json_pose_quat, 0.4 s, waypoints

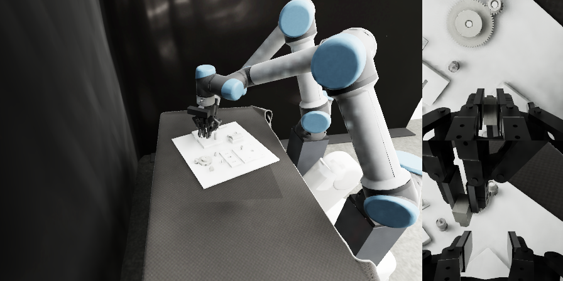R 566 -222 75, 32 70 -64, 91 -41 0, 34. L 563 -177 107, 0 -1 -100, 83 -56 1, 11. Camera 672 709 696, -12 -81 -57, -99 15 -1
{"right": {"position": [0.566, -0.222, 0.075], "rotation": [0.230, -0.762, -0.490, -0.356], "gripper": 0.034}, "left": {"position": [0.563, -0.177, 0.107], "rotation": [0.004, 0.882, 0.472, 0.000], "gripper": 0.011}}

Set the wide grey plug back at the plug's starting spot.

{"left": {"position": [0.580, -0.191, 0.111], "rotation": [-0.001, 0.841, 0.541, -0.003], "gripper": 0.000}}
